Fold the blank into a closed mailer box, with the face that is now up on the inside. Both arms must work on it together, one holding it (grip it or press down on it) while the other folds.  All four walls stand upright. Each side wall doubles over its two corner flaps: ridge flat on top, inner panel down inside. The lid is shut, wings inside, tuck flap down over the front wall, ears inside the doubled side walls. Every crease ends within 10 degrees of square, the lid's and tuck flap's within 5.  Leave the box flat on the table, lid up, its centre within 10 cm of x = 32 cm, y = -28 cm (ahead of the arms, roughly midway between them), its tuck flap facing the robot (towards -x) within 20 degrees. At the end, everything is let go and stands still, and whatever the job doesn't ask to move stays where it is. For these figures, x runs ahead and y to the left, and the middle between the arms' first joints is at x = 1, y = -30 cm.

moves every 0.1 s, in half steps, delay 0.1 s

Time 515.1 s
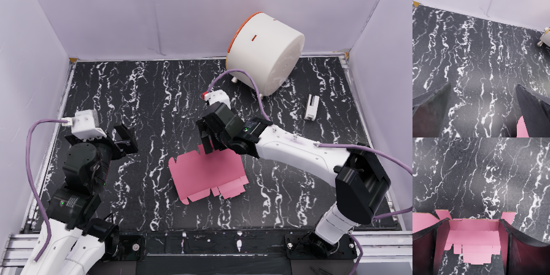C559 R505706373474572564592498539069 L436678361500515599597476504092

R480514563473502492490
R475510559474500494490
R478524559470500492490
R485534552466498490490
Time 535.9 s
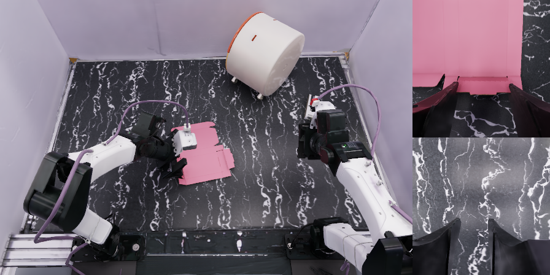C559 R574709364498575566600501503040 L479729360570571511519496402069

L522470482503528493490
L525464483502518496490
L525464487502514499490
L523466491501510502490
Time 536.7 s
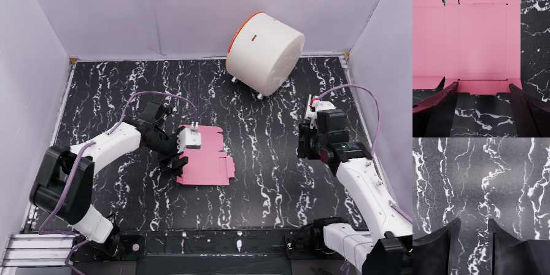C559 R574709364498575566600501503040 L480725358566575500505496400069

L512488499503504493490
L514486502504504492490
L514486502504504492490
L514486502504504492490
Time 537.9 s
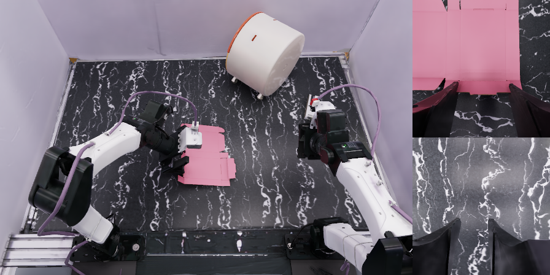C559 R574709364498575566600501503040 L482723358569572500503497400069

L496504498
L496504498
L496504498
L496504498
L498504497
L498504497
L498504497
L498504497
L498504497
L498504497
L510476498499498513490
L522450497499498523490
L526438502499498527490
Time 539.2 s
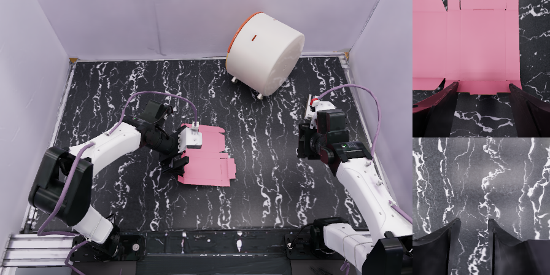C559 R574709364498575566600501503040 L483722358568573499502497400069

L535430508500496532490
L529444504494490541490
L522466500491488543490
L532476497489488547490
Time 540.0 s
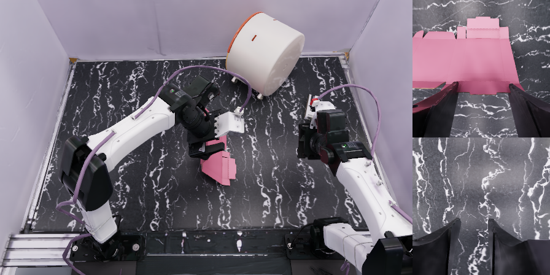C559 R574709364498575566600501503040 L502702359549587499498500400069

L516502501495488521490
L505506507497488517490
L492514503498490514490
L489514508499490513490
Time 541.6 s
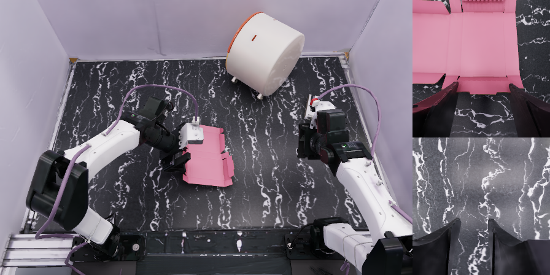C559 R574709364498575566600501502040 L483719357570571499506493400069

R418514487 L498536511511508485490
R412518486 L504530509509508489490
R422520489500510497500 L502528506506504491490
R427518493502514496500 L501524504503504493490
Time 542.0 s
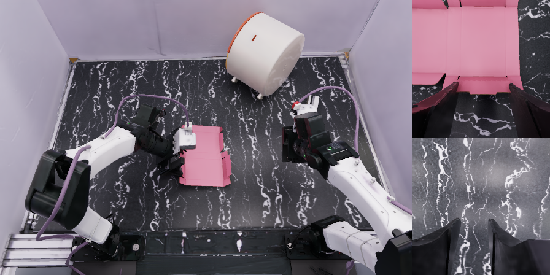C559 R560711361493576565600502509040 L481724358574567501504497400069

R426512495505516497500 L501518502501504494490
R422506501508516497500 L503512500498504494490
R421496506510516500500 L502512499
R415488511514514502500 L502520496
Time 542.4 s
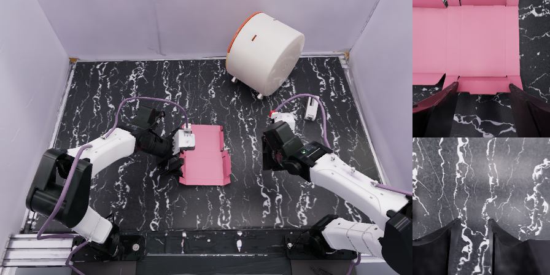C559 R547717357495579561600499509040 L481725358575566502504498400069

R415486511514514502500 L502528496
R418486508514512502500 L502532496
R440484512514512502500 L500526497
R452484512512512504500 L502514499
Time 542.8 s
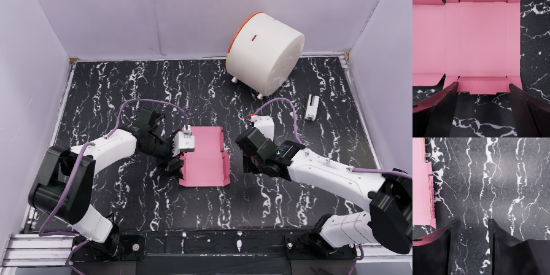C559 R534719356496579562600499508040 L481728358575566501503497400069

R461484510511512502500 L502508499
R458484510510508500500 L502506499
R461486507509506499500 L500508497
R470488506509506499500 L499508496
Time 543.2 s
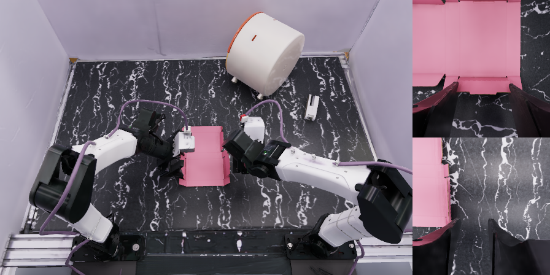C559 R527719356496578563600501505040 L481728358576565501503498400069

R479488505509506496500 L499508496
R482488505509506496500 L499504496
R482486505509504496500 L500504497
R485486506508504497500 L499502496
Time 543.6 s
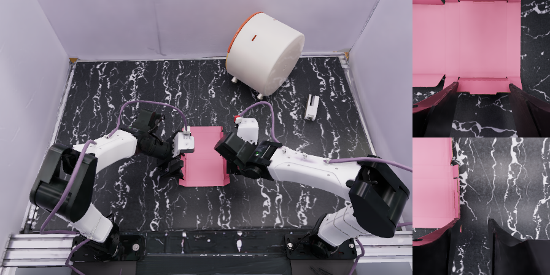C559 R523720356497577564600501504040 L481729358577564500503498400069

R486486505507504495500
R491486504507504495500
R496486505507502495500
R501486504507502495500
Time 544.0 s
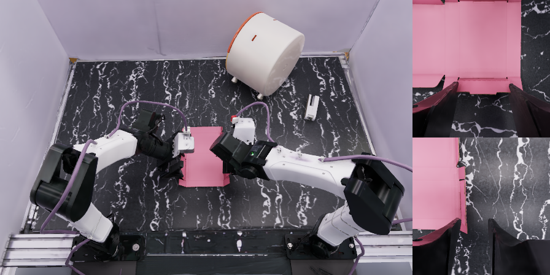C559 R521720356496577564600502503040 L481729358577564500502497400069

R503486505507502493500
R503486505507502493500
R503486505507502493500
R502488503507502495500
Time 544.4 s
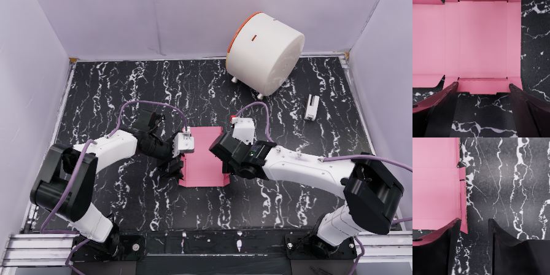C559 R520719356497576565600501503040 L481729358577564500502497400069

R504494502
R506498501
hold
hold
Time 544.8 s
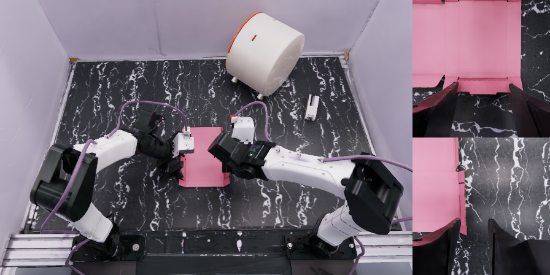C559 R521718357499575566600499502040 L481729358576564500502497400069

hold
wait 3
R481502501495498513492
R463506504492498527492
R446506506489496540486
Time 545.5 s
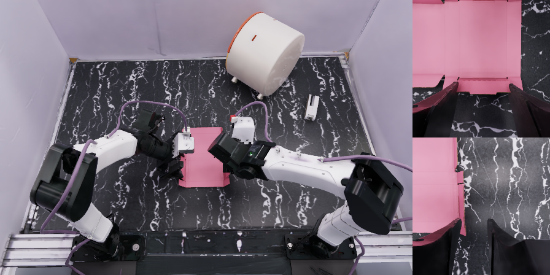C559 R521718357499575566600500502036 L481729358576565500502496400069

R434508507486496549491
R432512508485496552486
R433516505483496553491
R433520503483494553487
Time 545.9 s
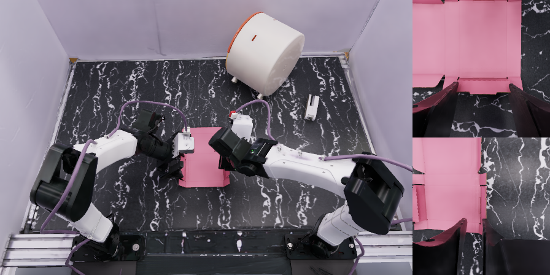C559 R513717358484576563598519502020 L481729358576565500502496400069

R436526499481494553492
R437526500481492553485
R434524500481492553490
R450518498486492539500
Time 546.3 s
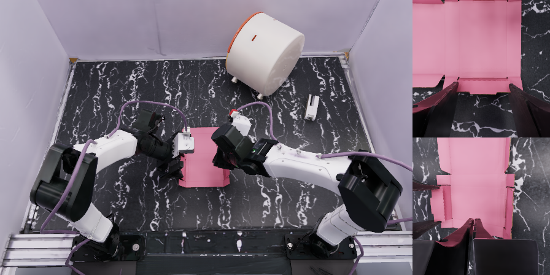C559 R504719360467574558591541501002 L481729358576565500502496400069

R466512497491494528500
R481538497494494519500
R491570497495496511500
R498580497495496506500
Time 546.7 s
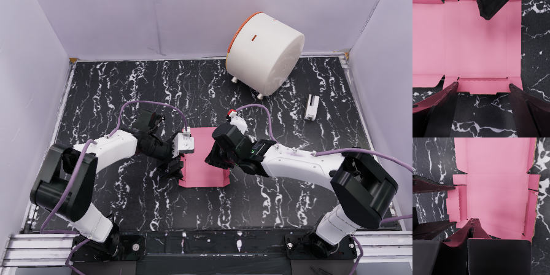C559 R499720360457571556586552501000 L481729358576565500502496400069

R500584500496496505500
R495570503500496510500
R493558505501496512500
R497556502500496510500
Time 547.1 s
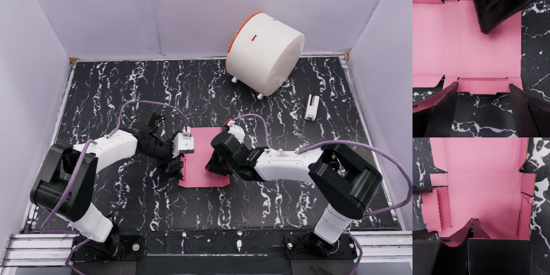C559 R499733360458573554586550500000 L481729358576565500502496400069

R498536501500496510500
R500520500501498509500
R508520494 L480506499
R511520492 L460510499500502500490
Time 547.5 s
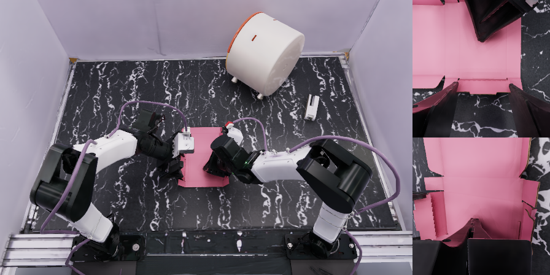C559 R497736361455570555585553500000 L481729358576564500502497400069

R511520492 L459512497
R513520491 L471510496
R512520489494496499500 L490506492502506499516
R512520489493496497500 L499504491500506497516
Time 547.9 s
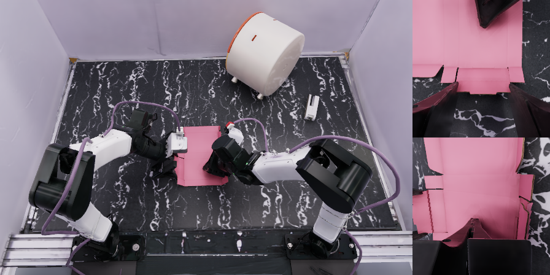C559 R497736361454569556583555501000 L476731359576565501504497400069

R512518489494498495500 L499504491499506498514
R510518490495498493500 L500502493
R510516490495498493500 L501502494
R510516490495498493500 L502500496
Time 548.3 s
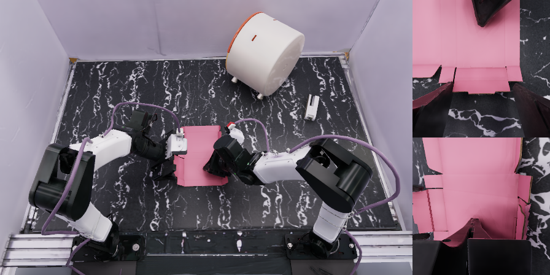C559 R498736361452569555582557501000 L475731358576565500502498400084

R510516490495498493500
R510516490495498493500 L493476500
R510516490495498493500 L486456500
R510516490495498493500 L482440503
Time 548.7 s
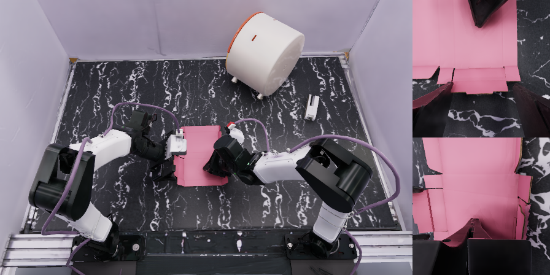C559 R498736361452569555582557501000 L475730357576565498501496400084

R509516491497498492500 L489428508
R509516491497498492500 L495442506
R509516491497498492500 L498464501500484500500
R510516490497498492500 L502482499497468502500
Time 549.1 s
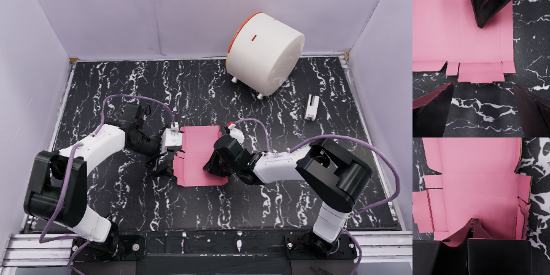C559 R497736361452569555582557501000 L473723358577564499501497400084

R509516491497498492500 L503486500496452505492
R509516491497498492500 L502492506497442507492
R509516491497498492500 L503496515497436509490
R509516491497498492500 L502498523497432509495
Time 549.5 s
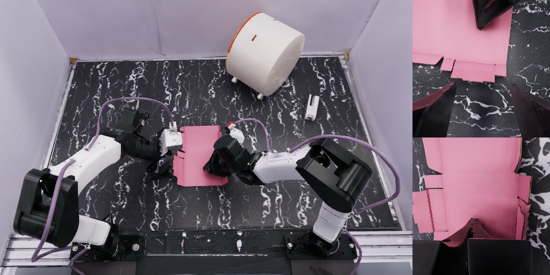C559 R497736361452569555582557501000 L473720354576565510517494402076

R509516491497498492500 L499498527499430508493
R509516491497498492500 L499496530500428507500
R510516490497498492500 L496494529501426509493
R510516490497498492500 L496492532503424508495
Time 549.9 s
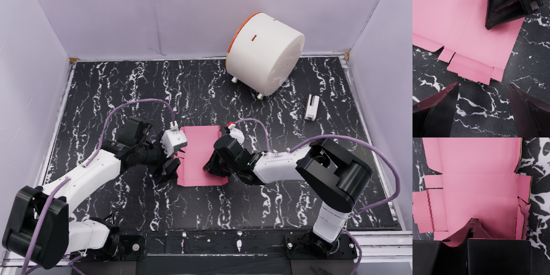C559 R497736361452569555582557501000 L474721353568568526542492410068

R509516491497498492500 L496490532503424508493
R509516491497498492500 L493492532505422507500
R510516490497498492500 L491490533505422507493
R509516491497498492500 L490488531506420505495
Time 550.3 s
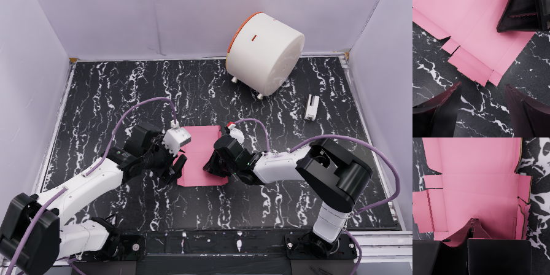C559 R497736361452569555582557501000 L475721353556572540565493424061

R510516490497498492500 L488486532508420504492
R510516490497498492500 L490482531508420504495
R509516491497498492500 L487480531508420504493
R510516490497498492500 L490476531508420504500
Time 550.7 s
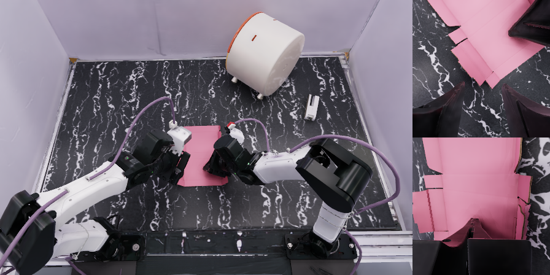C559 R497736361452569555582557501000 L475722353540576552583494445052

R509516491497498492500 L492474535509420503493
R510516490497498492500 L493476532511420505495
R509516491497498492500 L491476528511420505493
R509516491497498492500 L489476527512420506500
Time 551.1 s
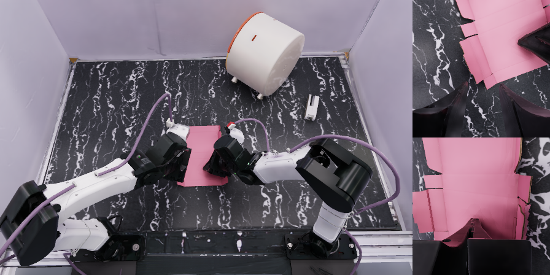C559 R497736361452569555582557501000 L475721353521578559596496471044

R509516491497498492500 L487476526513436505500
R510516490497498492500 L485478528515454504500
R509516491497498492500 L484480526517470503500
R509516491497498492500 L489480527517478503500
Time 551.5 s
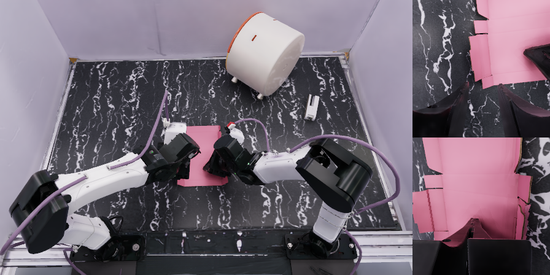C559 R497736361452569555582557501000 L475721353505579560600498493041

R509516491497498492500 L495478528517484503500
R510516490497498492500 L495478528517486503500
R509516491497498492500 L497480527517488503500
R510516490497498492500 L498486521513492505500
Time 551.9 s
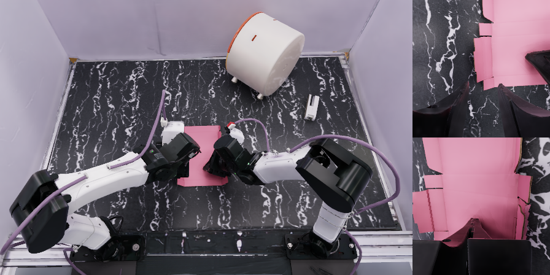C559 R497736361452569555582557501000 L474719354503578562600498498041

R509516491497498492500 L496492515511494505500
R510516490497498492500 L498494511507496503500
R509516491497498492500 L497494507
R510516490497498492500 L501496504
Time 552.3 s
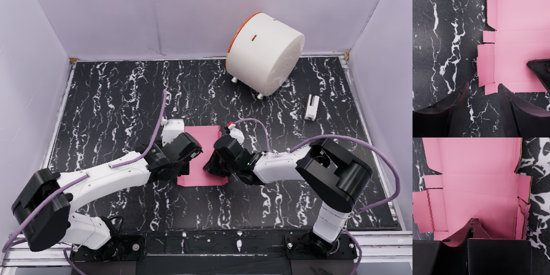C559 R497736361452569555582557501000 L473718356498575566600501501041

R510516490497498492500 L502498503
R509516491497498492500 L504498502
R509516491497498492500
R510516490497498492500
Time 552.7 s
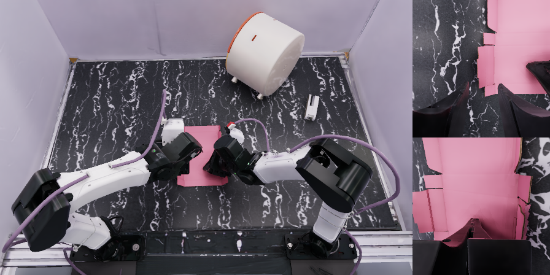C559 R497736361452569555582557501000 L473718356498575567600501502041

R509516491497498492500
R509516491497498492500
R509516491497498492500
R510516490497498492500 L497506485502500486500
R510516490497498492500 L496512473503500473500
R509516491497498492500 L491518460505498462500
R509516491497498492500 L491522452504498453500
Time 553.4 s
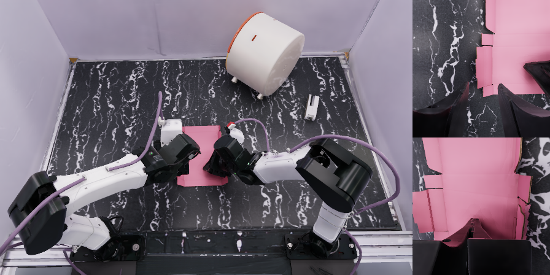C559 R497736361452569555582557501000 L473718355502573568600495502041

R509516491497498492500 L498522455504498451495
R510516490497498492500 L501526456503500449495
R510516490497498492500 L502532467501500448492
R509516491497498492500 L501536480499502447495
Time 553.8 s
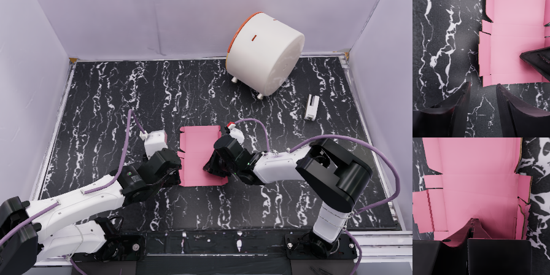C559 R497736361452569555582557501000 L470721349516568572596474503036

R509516491497498492500 L500540490498502445492
R510516490497498492500 L503540493498504445495
R509516491497498492500 L513526491499508457500
R509514491497498492500 L521508492501510470500
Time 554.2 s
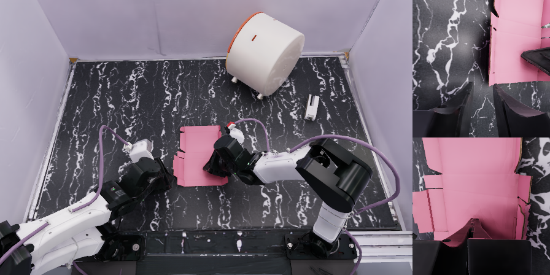C559 R497736361452569555582557501000 L467727348528563573588453507028

R510516490497498492500 L525498494502512482500
R509516491497498492500 L519500492501510487500
R510516490497498492500 L519518489497508492500
R509516491497498492500 L521532488497506495500
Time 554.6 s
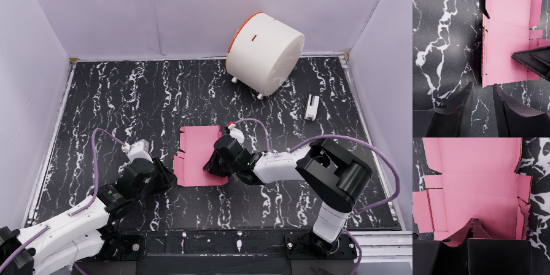C559 R497736361452569555582557501000 L469726349535559573584445504028

R509516491497498492500 L519538489496504498500
R510516490497498492500 L519534492
R510516490497498492500 L514526495
R510516490497498492500 L510516500
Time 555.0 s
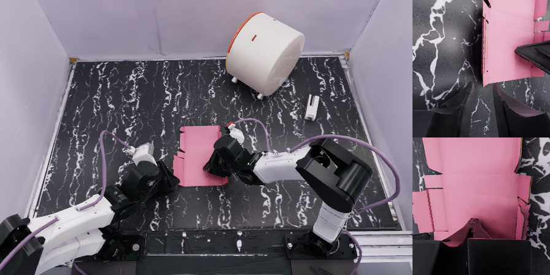C559 R497736361452569555582557501000 L472731347537561570583445504028

R509516491497498492500 L507518500
R510516490497498492500 L506522498
R509516491497498492500 L505524497
R509516491497498492500 L500522497
